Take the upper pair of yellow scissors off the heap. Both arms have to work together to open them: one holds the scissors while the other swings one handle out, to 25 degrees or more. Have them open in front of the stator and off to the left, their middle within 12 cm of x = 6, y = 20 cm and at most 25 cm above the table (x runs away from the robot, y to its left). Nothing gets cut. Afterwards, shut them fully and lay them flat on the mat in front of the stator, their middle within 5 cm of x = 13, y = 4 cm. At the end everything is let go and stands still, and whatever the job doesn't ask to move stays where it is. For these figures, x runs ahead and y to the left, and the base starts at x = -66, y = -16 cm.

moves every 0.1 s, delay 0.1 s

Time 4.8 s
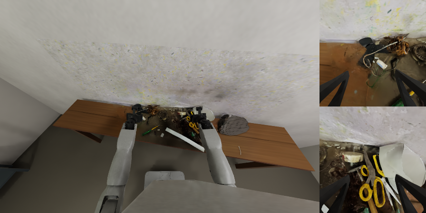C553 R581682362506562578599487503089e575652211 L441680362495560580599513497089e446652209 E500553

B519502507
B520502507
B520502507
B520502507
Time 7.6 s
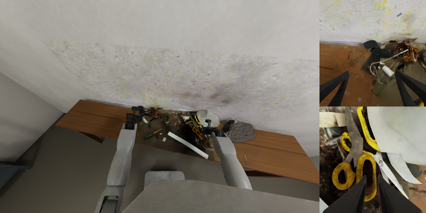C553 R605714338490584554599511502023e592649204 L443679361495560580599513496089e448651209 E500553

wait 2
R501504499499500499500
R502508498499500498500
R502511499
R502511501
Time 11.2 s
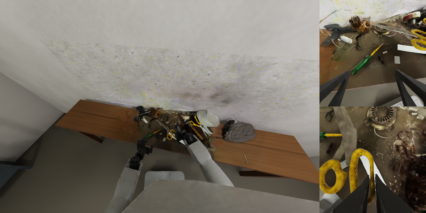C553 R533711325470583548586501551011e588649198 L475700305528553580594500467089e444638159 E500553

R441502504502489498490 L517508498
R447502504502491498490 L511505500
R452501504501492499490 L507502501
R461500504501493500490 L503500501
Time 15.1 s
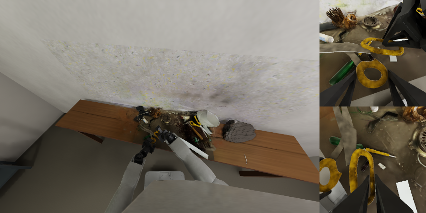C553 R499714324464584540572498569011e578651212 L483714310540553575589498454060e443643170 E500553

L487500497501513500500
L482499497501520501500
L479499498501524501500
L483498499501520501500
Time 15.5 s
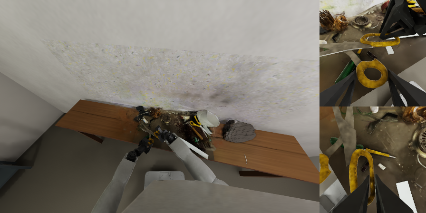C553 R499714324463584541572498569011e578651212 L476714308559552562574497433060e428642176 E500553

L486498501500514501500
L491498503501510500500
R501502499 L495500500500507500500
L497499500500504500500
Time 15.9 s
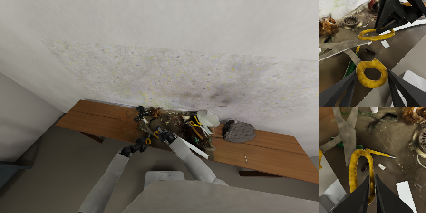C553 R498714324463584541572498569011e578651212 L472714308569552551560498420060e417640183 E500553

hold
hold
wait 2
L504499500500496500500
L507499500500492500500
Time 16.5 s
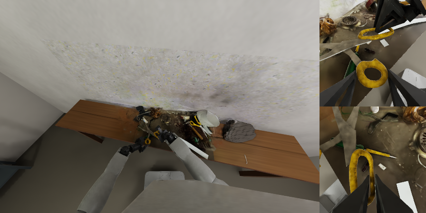C553 R498714324463584540572498570011e577651212 L471714308570552548557498418060e415640185 E500553

L515498501500484500500
R500501498 L520498500499479500500
R500501498 L525497502499474499500
L524498503499476499500
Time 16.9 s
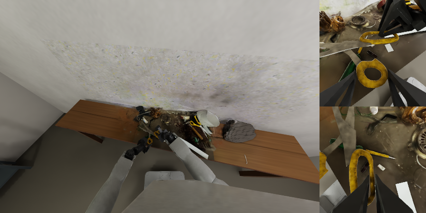C553 R498714324463583541572497569011e577651212 L476714309557553563575498434060e426641177 E500553

L519499502499482499500
L517498504499482499500
L517498506499480500500
L515498506500482500500
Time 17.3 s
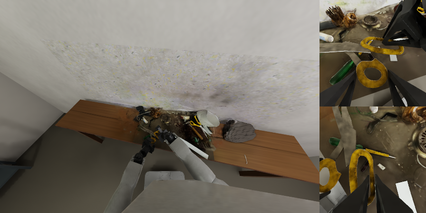C553 R498714324464584541572497569011e577651212 L483714310537554575590497457060e443643170 E500553

L513498505500487500500
L506499502500495500500
L502499500
R497499499 L499499500500499500520
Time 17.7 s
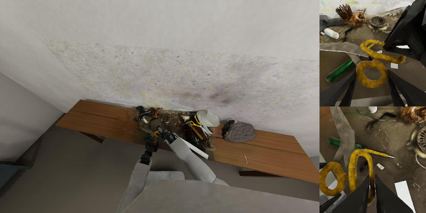C553 R499714325464584541572497569011e578651212 L487714312526555580596497471060e455644168 E500553

R497499499 L499499501500499500520
L500499500500500500514
R501499503
R502499502
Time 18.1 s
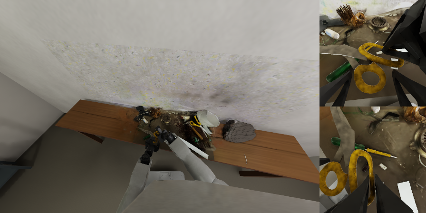C553 R498714323463584540572498570011e577651212 L487714312525554580596497472078e455644168 E500553

R501500502
R501500501
L498497495
L497494491
R503501505501497500490 L493486479
R505503509501495500490 L488483468
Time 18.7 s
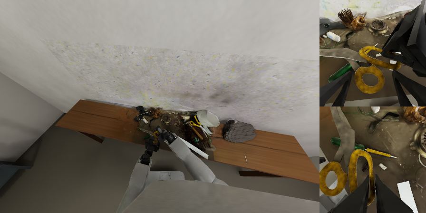C553 R498714324463584540571498570011e578651213 L487710311526553581596497472079e455643166 E500553

R513507520501491500490 L483476462
R521510530502488499490 L482473462
R531513544502483498490 L485474470
R536515553503480498490 L487479476
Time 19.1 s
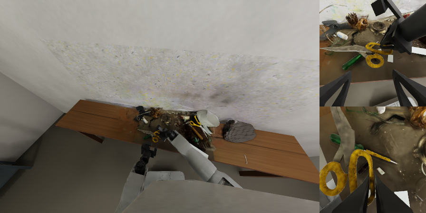C553 R500718329455583534560500580011e584649223 L481699299525553581596497472079e450636153 E500553

R535515554503479499490 L492488483
R529511544502484499490e511483549 L496495492
R529511543502484499490e504482548 L498497495
R521507532502489499490 L498498497
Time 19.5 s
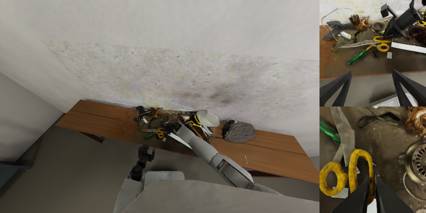C553 R510724344448582524539498592011e590644242 L478695293525553581596497472079e448632147 E500553

R520506532502489498490 L499498499
R519509533501486500490 L499501498
R520511532500487499490 L499501498
R517503534502491499490
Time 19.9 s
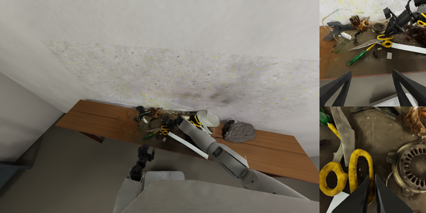C553 R517730354444582514520497598011e588638256 L478694293525553581596497472079e448632147 E500553

R508498524502494500490
R502499513500496500490 Le492499501
R500500505 Le493500501
hold
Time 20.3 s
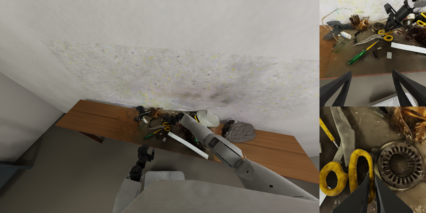C553 R521729363443582511512495599011e583634266 L477694293525554581596497472079e447631147 E500553

hold
hold
hold
R503502500
R506504501498501499490
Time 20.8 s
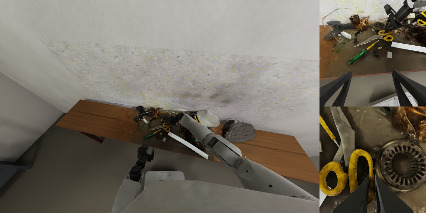C553 R521730362444582510511495599011e583633266 L477694293525554580596497471079e445631147 E500553

R504502502
R502501504498501499490
R502502504498502499490
R501503504
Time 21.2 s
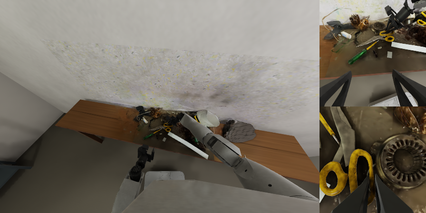C553 R523732362445583508512498599011e581633267 L477694293525554580596497472079e445631147 E500553

R501505502498501499490
R500505501
R497503502
R495501500
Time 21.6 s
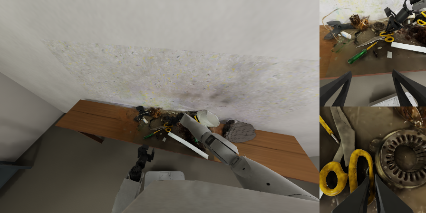C553 R523734362445584507514501599011e579632269 L477694293525554580596497472079e445631147 E500553

R492502498
R491502498
R492501497
R495501497
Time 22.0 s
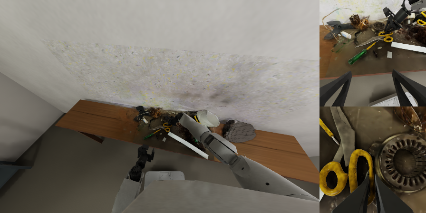C553 R521734362445583507513500599011e578632269 L477694293525554580596497472079e445631147 E500553

R499501498
R501502498
R501502499
R501502499
R501502499
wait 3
R502500500
R504500500
R507501501500501500490
R509501501
R509501500
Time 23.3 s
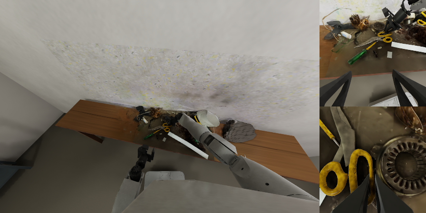C553 R520734362445583508513500599011e577632269 L477694293525554580596497472079e445631147 E500553

R512501501499502500490
R514501502
R512500502
R509500502
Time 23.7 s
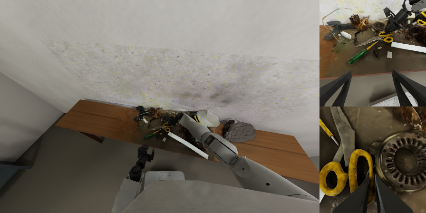C553 R522734362445583508514500599011e578632269 L477694293525554580596497472079e445631147 E500553

R509500502
R508500502
R507500502
R507500501
R507501501
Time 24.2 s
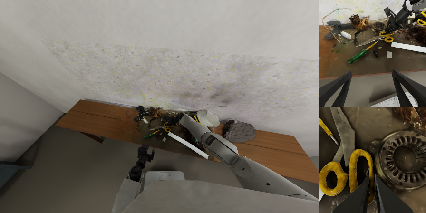C553 R523734362445583508515501599011e579632269 L477694293525554580596497472079e445631147 E500553

R506500501
R500500500
R500500500
hold
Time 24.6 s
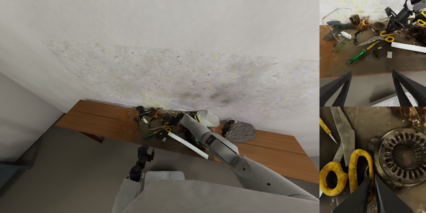C553 R524734362445583508515501599011e579632269 L477694293525554580596497472079e445631147 E500553

hold
R501500500
R502499501500498500490
R504499502500497500490
R507500502500496500490
R504499503
R504499503500497499490
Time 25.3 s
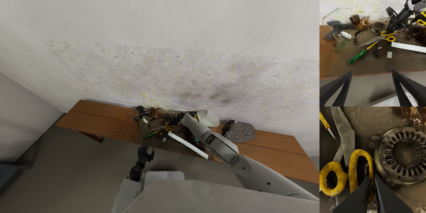C553 R526734362444582506512501599011e579632270 L477694293525554580596497472079e445631147 E500553

R504500502500496499490
R504500503
R503499503
R501499502
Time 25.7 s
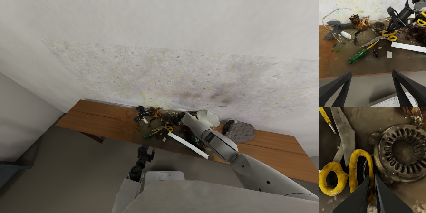C553 R528734363444583503508501600011e578630272 L477694293525554580596497472079e445631147 E500553

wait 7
R499499502
R500498503
R500498503
R499498502
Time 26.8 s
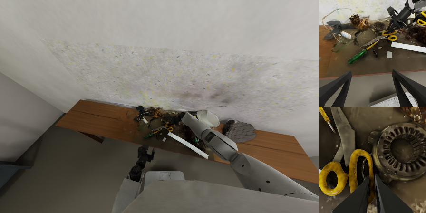C553 R529734364445583503508501600011e578630272 L477694293525554580596497472079e445631147 E500553

R498499500500499501514
R498499500500499501507
R500499500500500500505
hold
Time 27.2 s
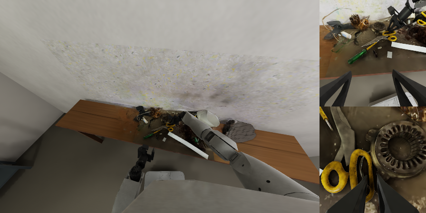C553 R529734364445583504508501600019e578629273 L477694293525554580596497472079e445631147 E500553

R499501498
R500502498
R501497498
R501491499
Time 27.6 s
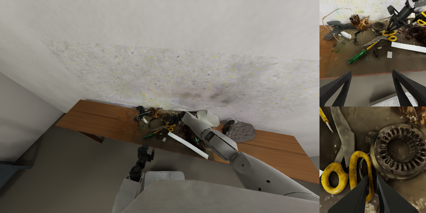C553 R528733365445583504508500600018e579629273 L477694293525554580596497472079e445631147 E500553

R502481498
R507475497
R513470490
R516468484
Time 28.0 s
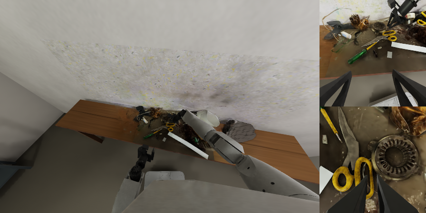C553 R527726364444583504507500600018e585630270 L477694293525554580596497472079e445631147 E500553

R520469478
R521471476
R518477479
R514481483
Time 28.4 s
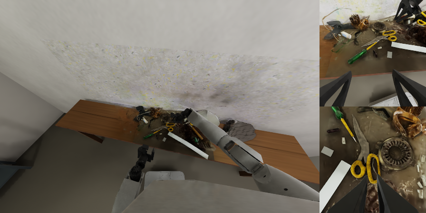C553 R533711357444583504507500600018e603631260 L477694293525554580596497472079e445631147 E500553

R509488488
R505492491
R503497496
R501500497
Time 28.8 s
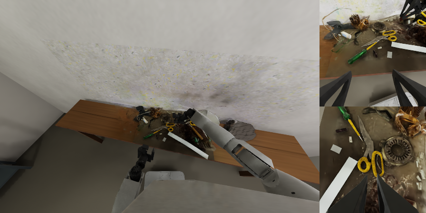C553 R536706354445583504507500600018e609631256 L477694293525554580596497472079e445631147 E500553

R502501499
R502501499
R502501499
R502500499
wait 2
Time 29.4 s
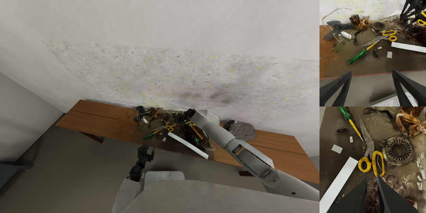C553 R536706353445583504507500600018e610631256 L477694293525554580596497472079e445631147 E500553

hold
hold
hold
hold
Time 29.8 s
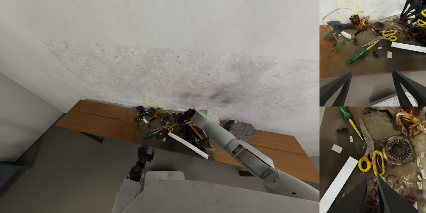C553 R536706353445583504508500600018e610631256 L477694293525554580596497472079e445631147 E500553

hold
hold
hold
hold
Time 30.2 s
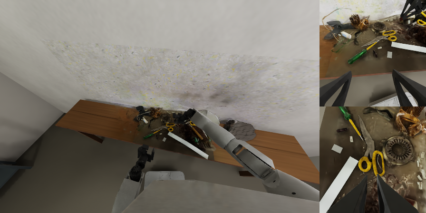C553 R536706353445583504508500600018e610631256 L477694293525554580596497472079e445631147 E500553

hold
hold
hold
hold
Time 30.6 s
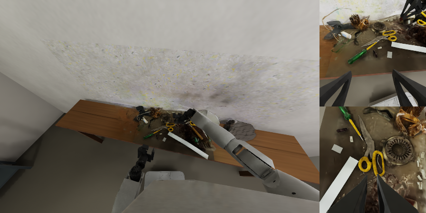C553 R536706353445583504508500600018e610631256 L477694293525554580596497472079e445631147 E500553

done
